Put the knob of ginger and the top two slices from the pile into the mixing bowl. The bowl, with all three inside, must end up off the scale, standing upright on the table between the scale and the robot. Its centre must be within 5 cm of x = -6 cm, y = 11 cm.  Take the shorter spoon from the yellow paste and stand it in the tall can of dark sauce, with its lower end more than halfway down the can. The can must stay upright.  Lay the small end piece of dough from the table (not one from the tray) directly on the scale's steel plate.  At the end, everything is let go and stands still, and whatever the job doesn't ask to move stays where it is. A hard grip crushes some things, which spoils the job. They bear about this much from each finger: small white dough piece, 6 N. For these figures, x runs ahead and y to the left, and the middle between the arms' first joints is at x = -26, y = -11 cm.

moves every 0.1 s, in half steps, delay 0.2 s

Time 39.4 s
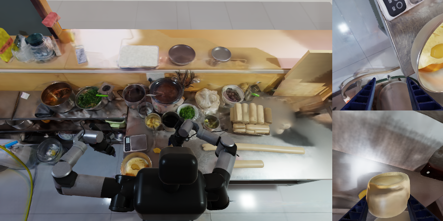C560 R512827354470594482536494407054e590751333 L413808336523597492591475468049e387712287

R378492521500554518500
R378496523496552519500
R373498519495548521500
R384502524495544519500
R390502525493540519500e422544478
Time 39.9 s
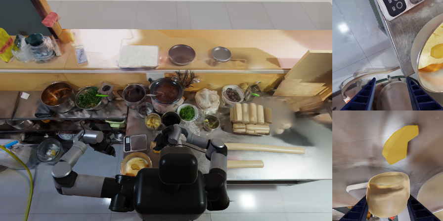C560 R483825360453589500491496400054e579759333 L413808336523597492591475468049e387712287

R407502531492534517500e425534480
R420500535492528515500
R449512541497518508500
R465520539499512506500
R487528526498508502500
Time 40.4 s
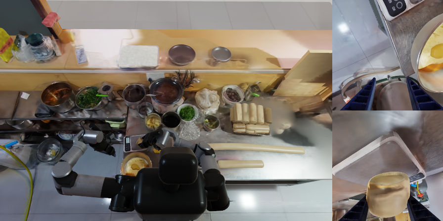C560 R455825368442580514459486410054e560767329 L413808336523597492591475468049e387712287

R495526511
R500516502e499490508
R500506500e501488510
hold
hold
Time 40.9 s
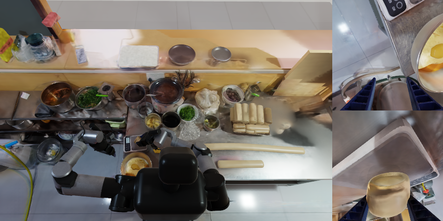C560 R452830372441579516455483412054e555767329 L413808336523597492591475468049e387712287

R502502500500500500523
R500502500500500500523
R504474501507494495512
R510448503515488492500e520466528
R517434504542464480494e523448537
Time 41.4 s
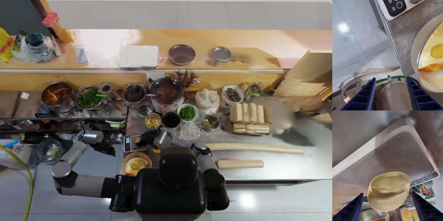C560 R452829372441579516455485412075e555765330 L413808336523597492591475468049e387712287

R526444500562446465494
R528450496565440459491
R532456496563438455494
R536464501560438451491
R539468503559438447493
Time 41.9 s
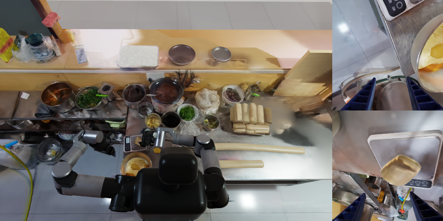C560 R458816373454583531496533406066e559752338 L413808336523597492591475468049e387712287

R542480510555440444490
R545492516551440443494e481456509
R547500522548442439491e476464503
R547504518546444435494
R547498518543444432490
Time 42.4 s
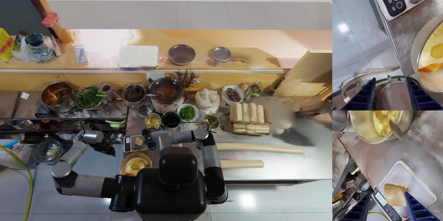C560 R469810376472580552565556449052e555737342 L413808336523597492591475468049e387712287

R549494520539446430493
R547494522532456437492e471478496
R543496520525464444500e479492495
R529506520514478466500
R517510522508490483500
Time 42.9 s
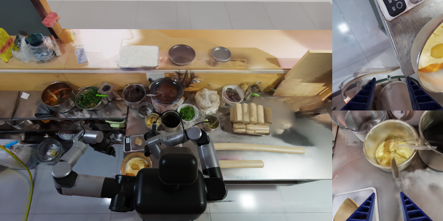C560 R482810381489571570599512503038e548728342 L413808336523597492591475468049e387712287

R508506513503496494500
hold
hold
hold
hold
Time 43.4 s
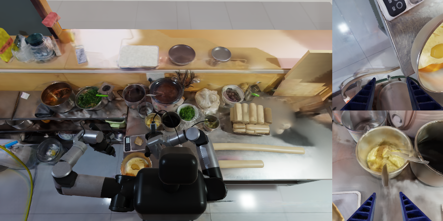C560 R485811384492569572599500511037e546728342 L413808336523597492591475468049e387712287

R496514513
R491530525502496500500
R494538531
R498538533
R500526526e503538495
R500520518e506534497
R499512506498502502463
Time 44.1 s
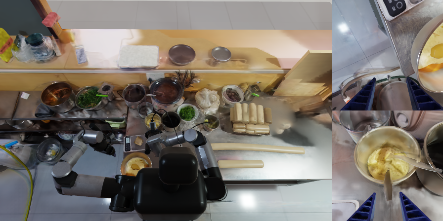C560 R483817391491568573599499513037e545733341 L413808336523597492591475468049e387712287

R498504500498502502463
R498500498498500500478
R500502500500500500491
R500502500500502500491
R500502500500502500491
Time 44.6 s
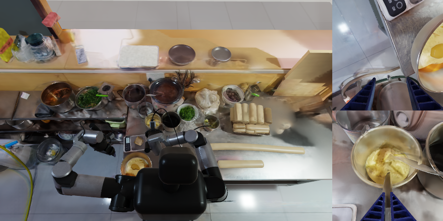C560 R483819393491568573599500513010e546736340 L413808336523597492591475468049e387712287

R504478481
R507456463
R506416473496498501491
R509388489494496499491
R525370509494498501491e558438512
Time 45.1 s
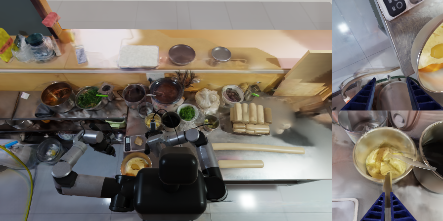C560 R485813388492569572599499512010e548732341 L413808336523597492591475468049e387712287

R538378511490496501491e570448509
R575414520486498500491
R600444525486498500491
R617484527484498498491
R614508525484496498491
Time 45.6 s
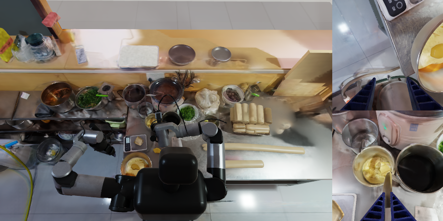C560 R498787391491576564599499515010e565719344 L413808336523597492591475468049e387712287

R587550518488498500491e577540486
R558580514492500501491e547562492
R531596502492500501491
R519586505496500499491
R508574501
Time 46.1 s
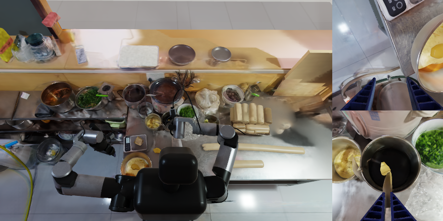C560 R519797396490582556598500518010e586723341 L413808336523597492591475468049e387712287

R508562501496500499491
R506544501
R504532501e499528496
R500516500500500500521e500522498
R500506500500502500521
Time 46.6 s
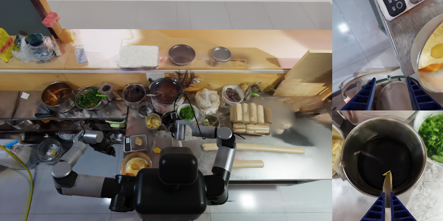C560 R522812396490584554598500518010e586731340 L413808336523597492591475468049e387712287

R498498502500500500516
hold
hold
hold
R506478485
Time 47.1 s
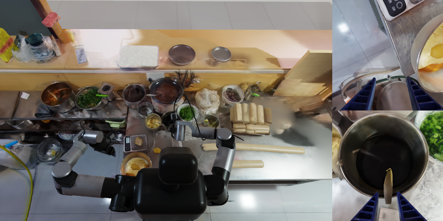C560 R522814396490584553598500518029e587733340 L413808336523597492591475468049e387712287

R512456468
R520432451502500500515
R524418438500500500515
R520426443500498500514
R516438453502498500507e530478486
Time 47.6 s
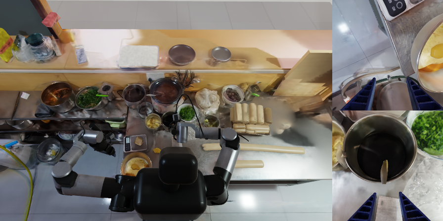C560 R525806390491584553599500517036e591729339 L413808336523597492591475468049e387712287

R512464470e521494489
R506484485
R505498493
R503500495
hold
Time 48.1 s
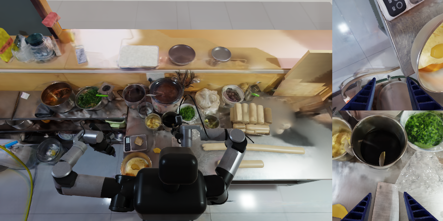C560 R528793380491584554598500518050e597723336 L413808336523597492591475468049e387712287

hold
hold
hold
hold
hold
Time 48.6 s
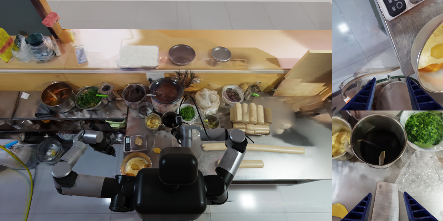C560 R529793380491584554598500518050e597723336 L413808336523597492591475468049e387712287

hold
hold
hold
hold
hold
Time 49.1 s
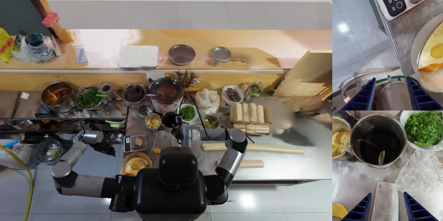C560 R529793380491584554598500518050e598723336 L413808336523597492591475468049e387712287

hold
hold
hold
hold
hold
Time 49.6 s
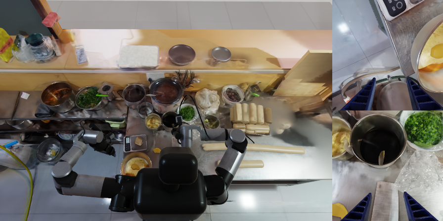C560 R529793380491584554598500518050e598723336 L413808336523597492591475468049e387712287

done
